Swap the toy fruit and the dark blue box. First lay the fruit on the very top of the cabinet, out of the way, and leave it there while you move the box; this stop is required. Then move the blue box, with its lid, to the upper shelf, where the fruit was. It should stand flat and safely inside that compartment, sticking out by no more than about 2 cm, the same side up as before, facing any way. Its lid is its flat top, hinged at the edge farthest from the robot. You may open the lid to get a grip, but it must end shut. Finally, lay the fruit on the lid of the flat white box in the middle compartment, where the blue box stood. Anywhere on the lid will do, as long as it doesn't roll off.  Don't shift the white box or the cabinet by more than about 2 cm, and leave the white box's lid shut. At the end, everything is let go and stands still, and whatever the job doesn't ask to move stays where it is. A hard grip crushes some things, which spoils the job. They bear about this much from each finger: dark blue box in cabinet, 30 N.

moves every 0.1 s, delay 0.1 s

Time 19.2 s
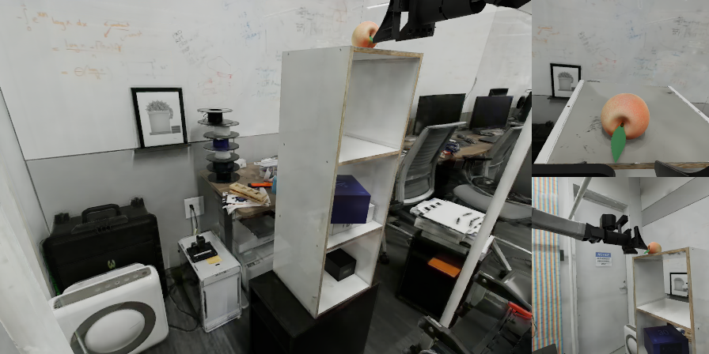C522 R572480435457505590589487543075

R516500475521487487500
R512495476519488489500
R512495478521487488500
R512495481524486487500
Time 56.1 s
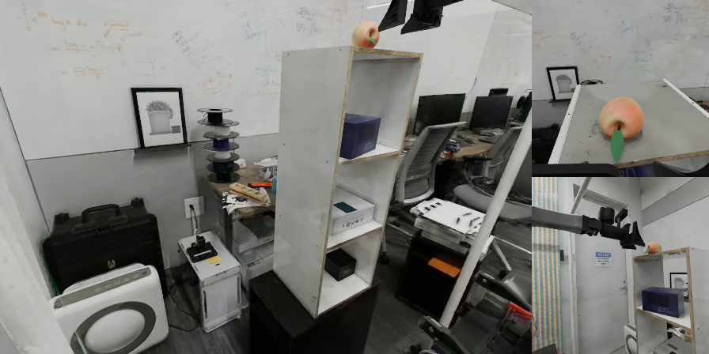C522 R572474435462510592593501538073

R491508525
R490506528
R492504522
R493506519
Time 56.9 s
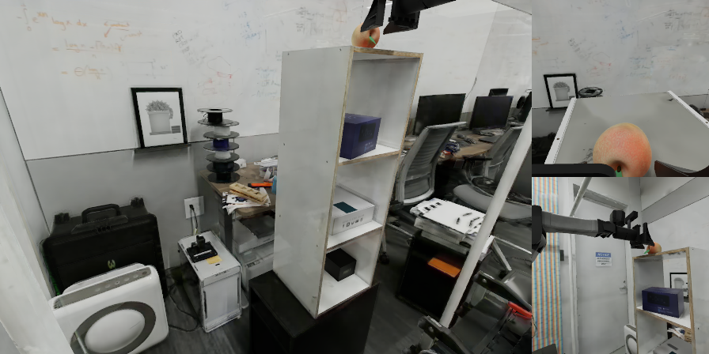C522 R567473448462507592593501538074

R497518512494500497500
R498517508494500497500
R499515507495500498500
R499512507496500498500
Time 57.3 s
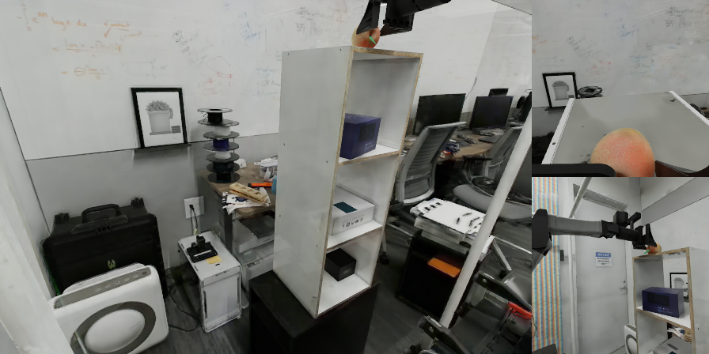C522 R565473452462508592593501538074

R498511508497500498500
R498511509497500498500
R499513506496500498500
R500514504496500498500
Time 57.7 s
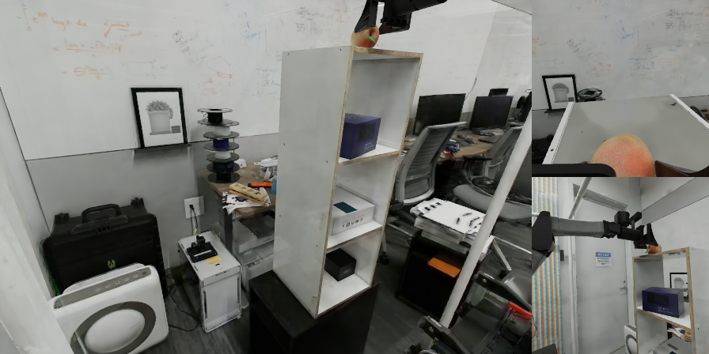C522 R564472454462506592593501538074

R501515502495500498500
R501515502495500498500
R501515502495500498500
R501515502496500498500
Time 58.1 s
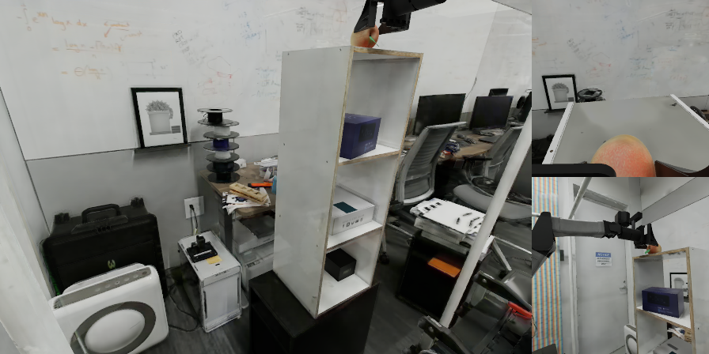C522 R564472454462507592593501538074

R501514502496500498500
R501511501497500498500
R501507501
R501502500
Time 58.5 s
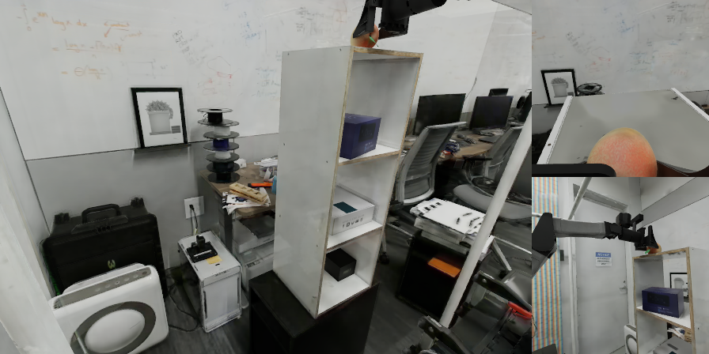C522 R564476454462511592593501538074

R501498500
R501495500
R500495500
R500495500
R500496499
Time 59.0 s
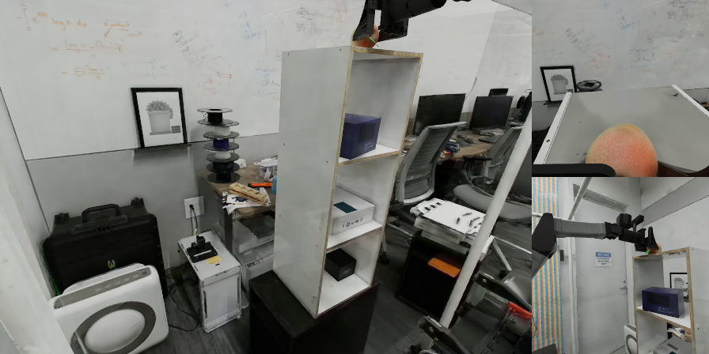C522 R564477454463512592593500538074

R500498500
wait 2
R500498499
R500498499500500501495
R500498500500500501495
R499498499500500501492
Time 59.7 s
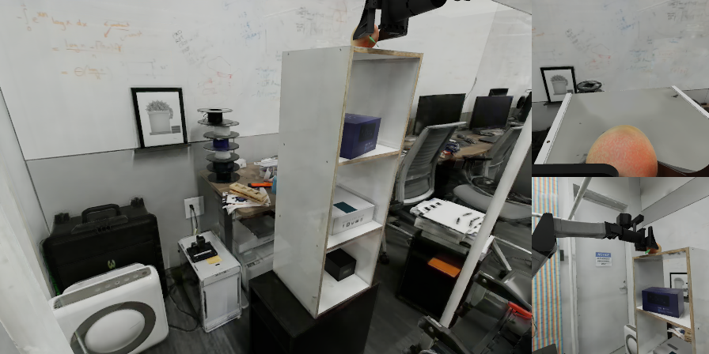C522 R564477454462512592593500538072

R499498499500500501492
R500498499500500501492
R500498500500500501492
R500498500500500501495
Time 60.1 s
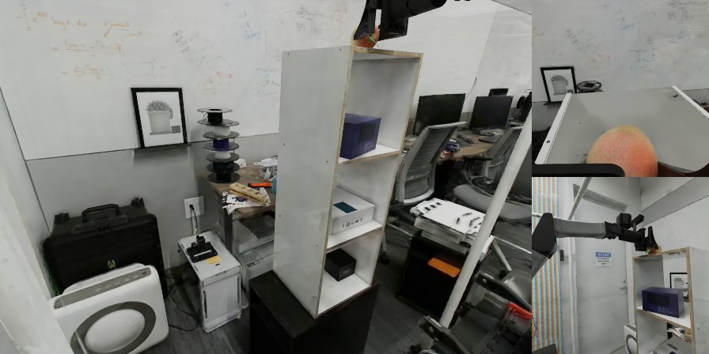C522 R564477454462512592593500538069

R499498499501500501495
R503487493500499500506
R508476486499499500500
R515470475501499500500
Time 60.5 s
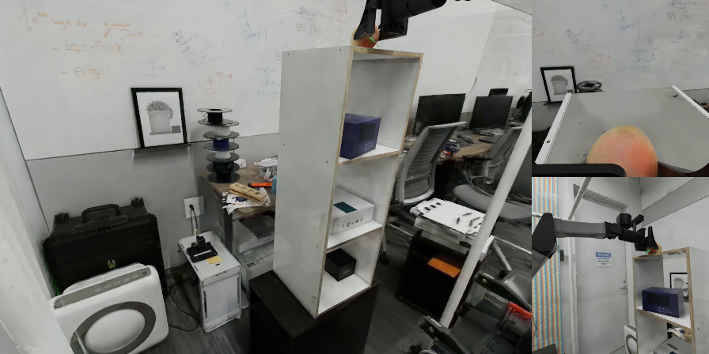C522 R564476454463512592593500538068

R519467464503499501500
R525468456504499502500
R520470466505499502500
R521474469507499503500
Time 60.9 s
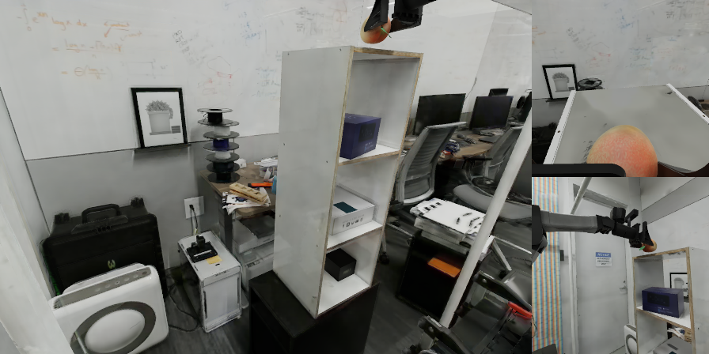C522 R569471445463514592593500538068

R522484469506499503500
R525496463504498502500
R523503470505498502500
R520509476506498502500
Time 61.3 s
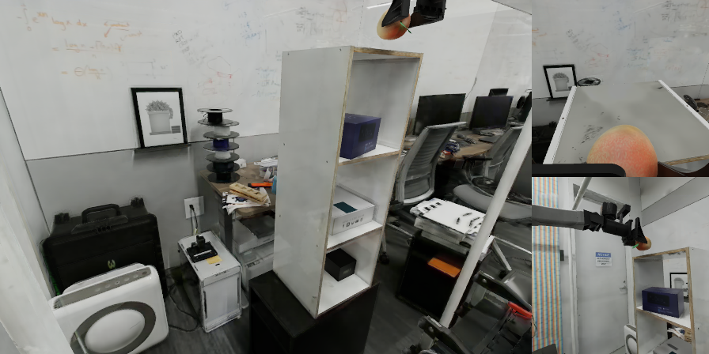C522 R576472435463513592593500537068

R516514483507498502500
R511523491506498502500
R508525496506498502500
R507525499506498502500
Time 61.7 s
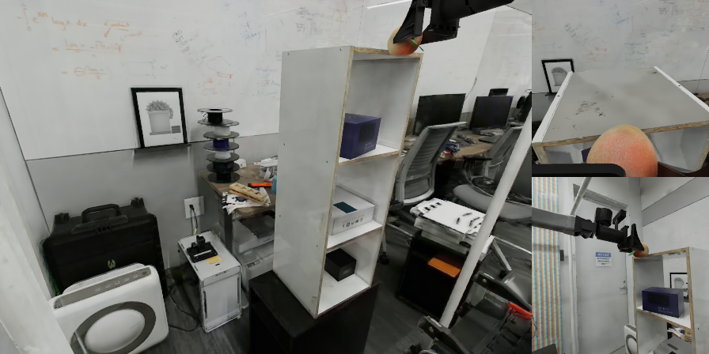C522 R581483430464514592593501536068

R505510499507498502500
R505508499507498502500
R505511500508498502500
R506524500506498501500
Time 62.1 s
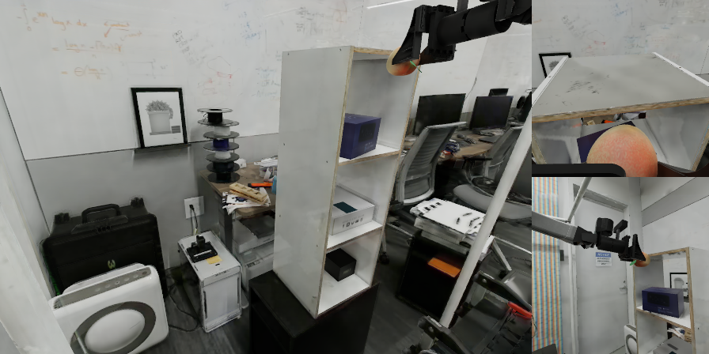C522 R583493430464514592593501536068

R505520500505499501500
R504521502505498500500
R504526504505498500500
R505539505503498500500
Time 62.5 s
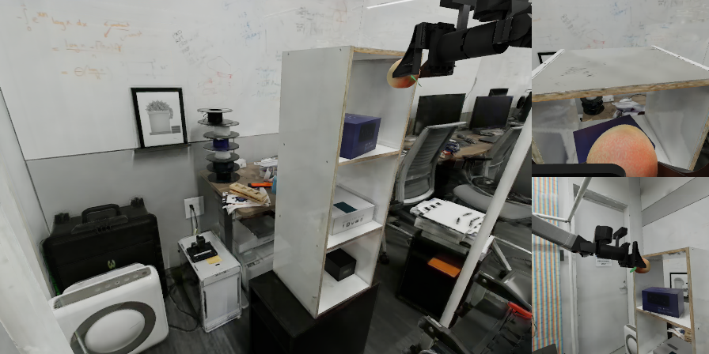C522 R584500430464512592593501536068

R505537504
R504539503
R504536503502498499500
R505540503503498499500
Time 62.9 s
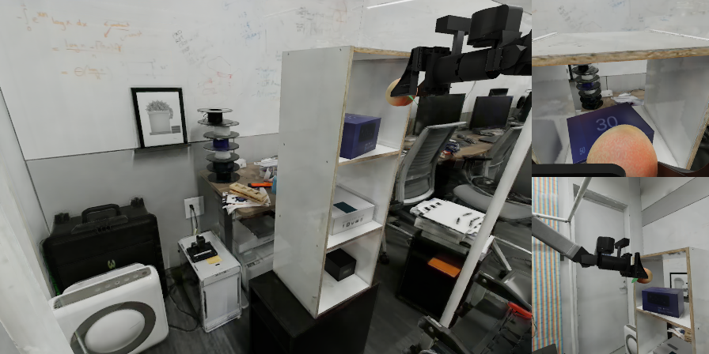C522 R586512431464514592593501536068

R505533502
R506535502
R505534502503498499500
R506539503503498499500
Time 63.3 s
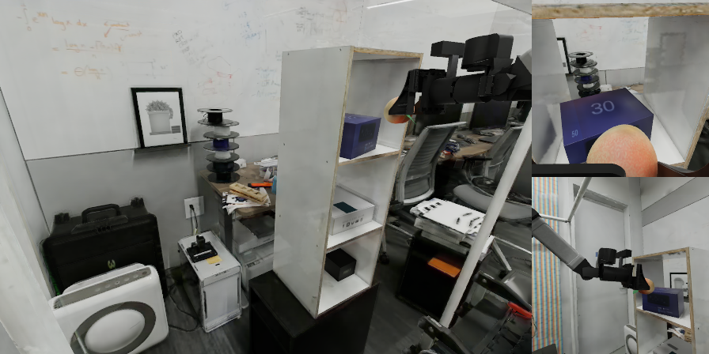C522 R587523432464515592593502536068

R505534501
R505534500
R505533501503498499500
R506539501503498498500
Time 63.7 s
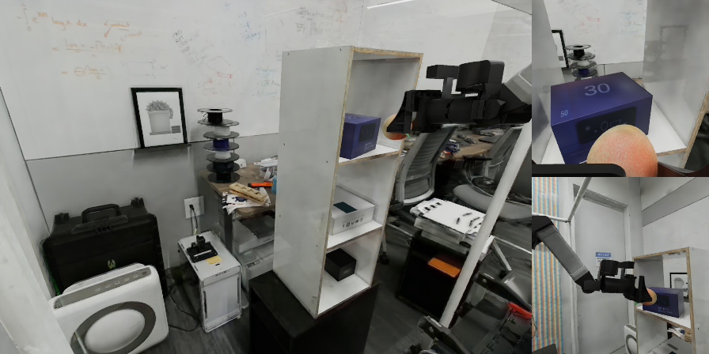C522 R589535433464516592593502536068

R506534499
R506535499
R505533501503498499500
R505539502503499499500
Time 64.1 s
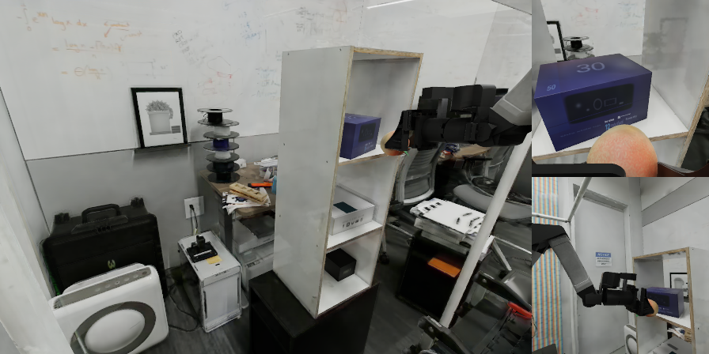C522 R590547434465518592593501536068

R505532500
R503530501502498499500
R502528505504498499500
R502534508504499499500
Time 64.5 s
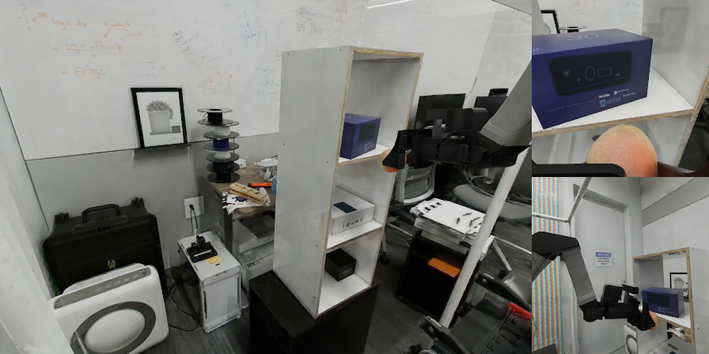C522 R591560434465521591594502535068

R501528507504499499500
R499524510505499500500
R497521514507499500500
R496526518507499500500
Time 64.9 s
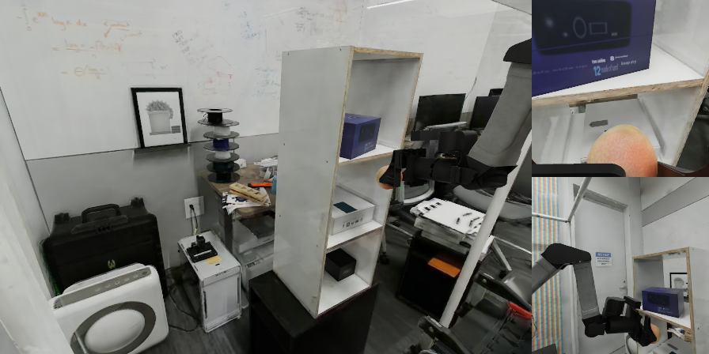C522 R591573435465523591594502535068

R497523511505499500500
R495526510504499500500
R493526513504499500500
R490531517504499500500
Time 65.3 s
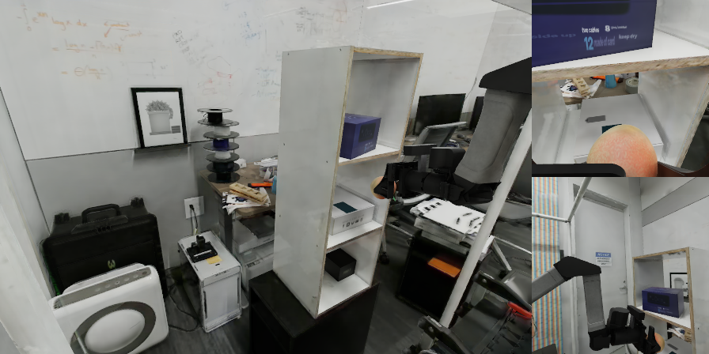C522 R590584438465522591594502535068

R493526511
R490526513
R485526517
R483525521
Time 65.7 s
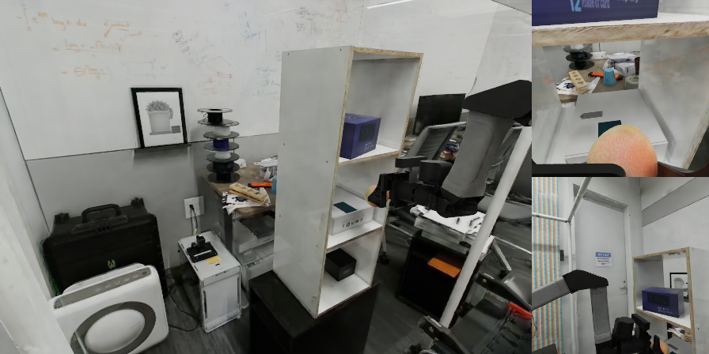C522 R589593444465520591593502536068

R481526522502500500500
R481527524500501500500
R487524518
R486523518498501499500
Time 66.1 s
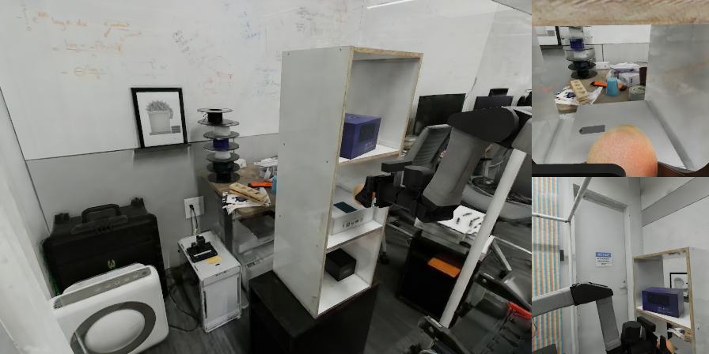C522 R582596454463513592593500538068

R487523518498501500500
R488524517
R489527512496502499500
R491528508495502499500
